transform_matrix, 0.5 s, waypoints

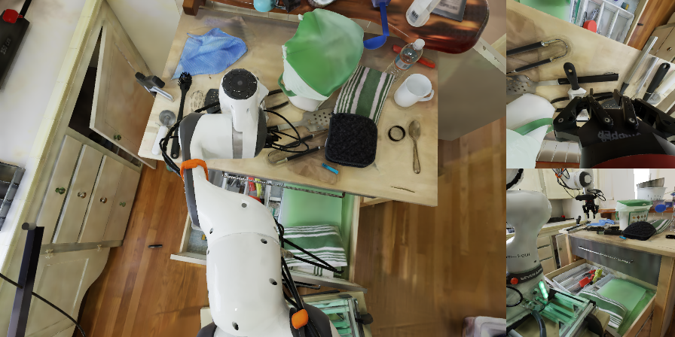R 674 110 118, 15 6 -99, -2 100 5, 52. Camera 342 88 914, 23 -2 -97, -9 -100 0
matrix: -0.988 -0.019 0.151 0.674 -0.011 0.998 0.057 0.110 -0.152 0.054 -0.987 0.118; gripper: 0.052

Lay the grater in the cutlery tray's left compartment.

matrix: -0.985 -0.117 0.127 0.659 -0.108 0.991 0.072 0.014 -0.134 0.057 -0.989 0.133
